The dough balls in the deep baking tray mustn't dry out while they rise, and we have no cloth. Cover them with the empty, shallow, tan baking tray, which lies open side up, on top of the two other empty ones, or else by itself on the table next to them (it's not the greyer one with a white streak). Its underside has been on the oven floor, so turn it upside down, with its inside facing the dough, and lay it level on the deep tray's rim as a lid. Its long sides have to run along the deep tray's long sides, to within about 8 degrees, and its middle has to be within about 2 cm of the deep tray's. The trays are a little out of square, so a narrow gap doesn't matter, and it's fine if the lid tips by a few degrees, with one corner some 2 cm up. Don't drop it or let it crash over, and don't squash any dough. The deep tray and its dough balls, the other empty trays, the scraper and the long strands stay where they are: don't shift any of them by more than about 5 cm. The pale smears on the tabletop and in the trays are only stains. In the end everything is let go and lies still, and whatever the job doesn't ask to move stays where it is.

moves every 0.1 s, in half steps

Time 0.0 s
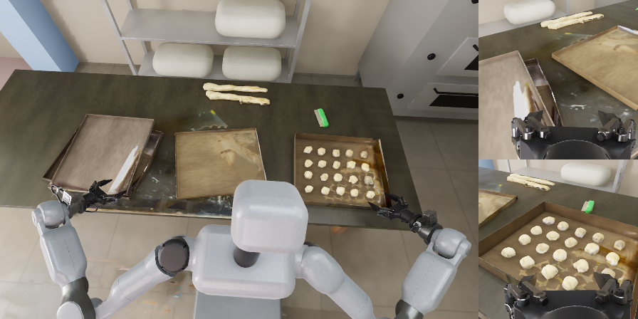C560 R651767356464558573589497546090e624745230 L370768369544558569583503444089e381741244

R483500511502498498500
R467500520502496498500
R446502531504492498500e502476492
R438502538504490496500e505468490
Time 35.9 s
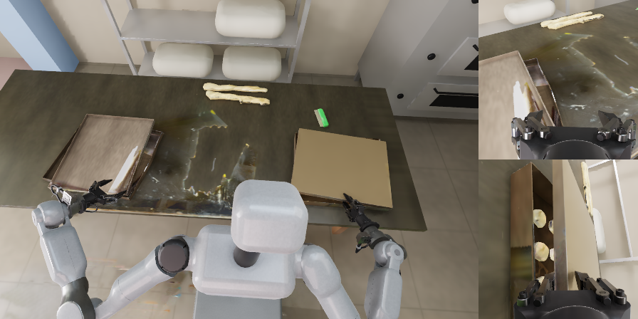C560 R623784364477543588508411545034e603745212 L370768369544558569583503444089e381741244

R504504504
R506498506
R506492506
R506490508
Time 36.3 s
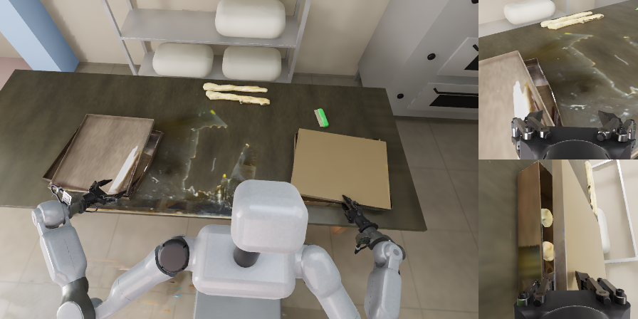C560 R623788363477544587508412547034e604745212 L370768369544558569583503444089e381741244

R504490508e512482501
R504490508504500500500e514476501
R504494506
R506490506
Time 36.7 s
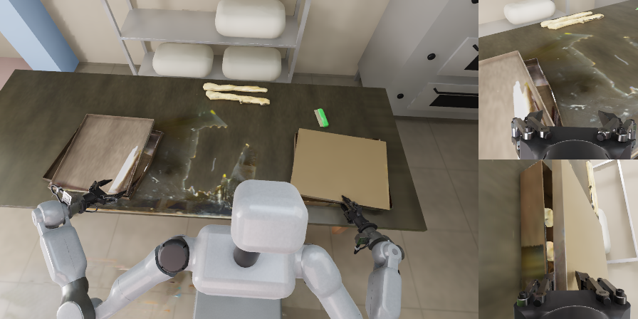C560 R622790363477544587508412547034e605742212 L370768369544558569583503444089e381741244

R506484508
R506482508
R506482508
R504480508
R504480508
R504482508
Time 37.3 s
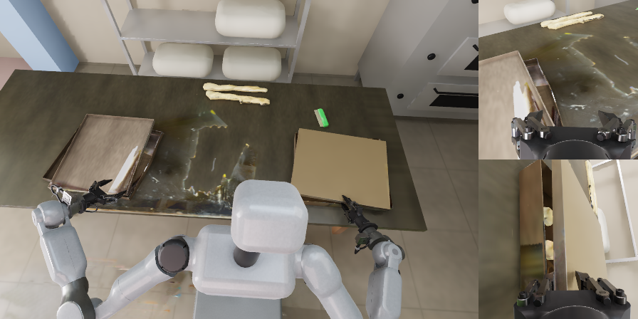C560 R623789363477543587508412546034e606742212 L370768369544558569583503444089e381741244

R502488504
R500492502
R500496502
hold
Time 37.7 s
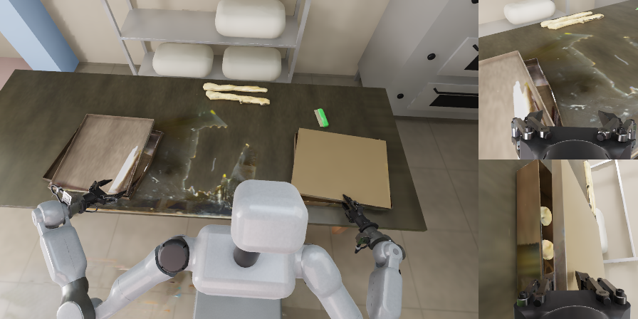C560 R623788364477543587508411545034e606742212 L370768369544558569583503444089e381741244

hold
R506500500
R512500499500498500500
R518502499498496498500
R522506499498496498500e525476509
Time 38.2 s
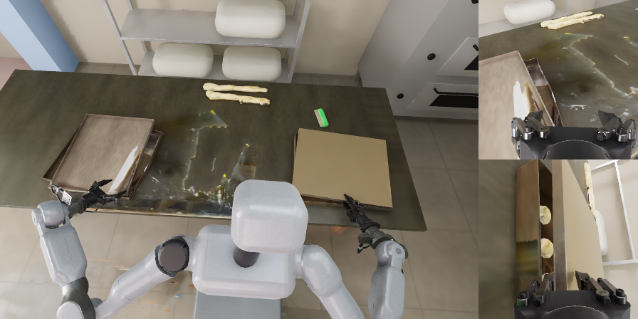C560 R625787364475542587507411545034e608741213 L370768369544558569583503444089e381741244

R516508491496496500500e522466505
R509510485492498500500
R505510482486500501500
R503510478480500501500
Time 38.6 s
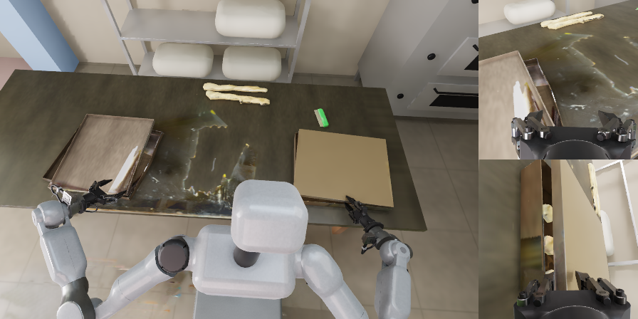C560 R627788362474547584507414551035e611735214 L370768369544558569583503444089e381741244

R499506478480498501500e518440503
R499504478482498501500e516444503
R499506474488500499508
R500514466492500498508
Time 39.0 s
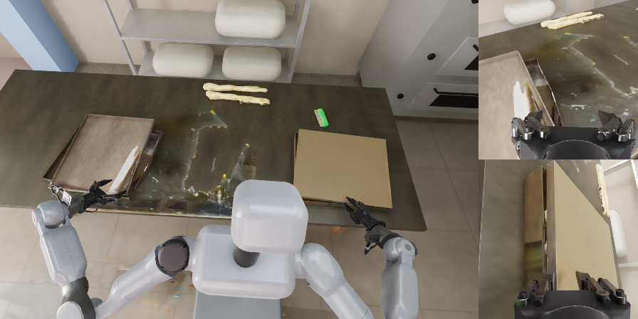C560 R625786359472553580507418556038e612726213 L370768369544558569583503444089e381741244

R499502452492502500525
R501488444490502501521
R501466446490502499532
R503452450492502498523
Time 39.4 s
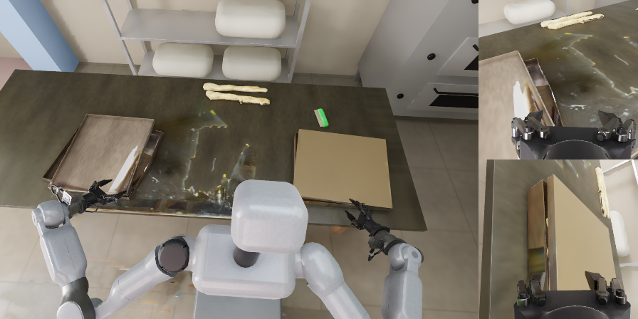C560 R624778351472554579509419559071e606720209 L370768369544558569583503444089e381741244

R504456460492500496523
R508466467492502496513
R505486480494500498507
R505506486
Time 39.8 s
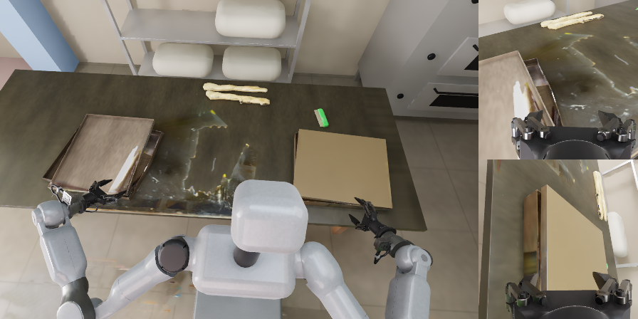C560 R624770348472556578508420560088e603713207 L370768369544558569583503444089e381741244

R507516488
R507516490
R507516490
R506512492
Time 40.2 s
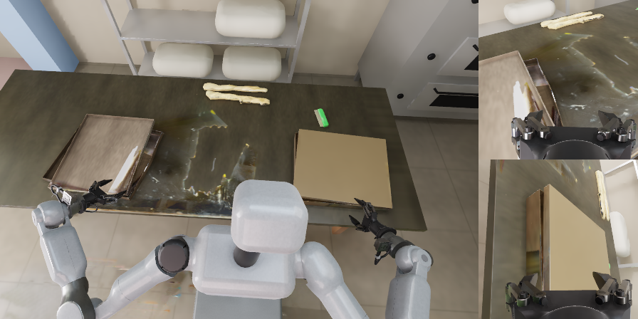C560 R624771347472557578508421561088e603713207 L370768369544558569583503444089e381741244

R504508496
R502504498
hold
hold
